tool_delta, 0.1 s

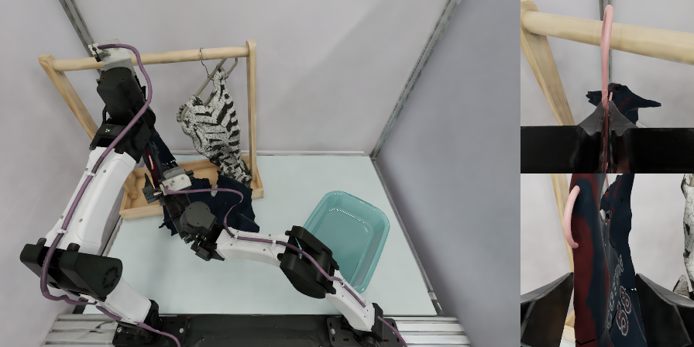R -271 469 429, -49 -44 75, 81 8 58, 69. L -366 305 573, -59 -11 80, 81 1 59, 4. Camera 825, 0 74 67, 100 0 0

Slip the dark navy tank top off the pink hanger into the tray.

R480492509505499501501 L500500500500500500496
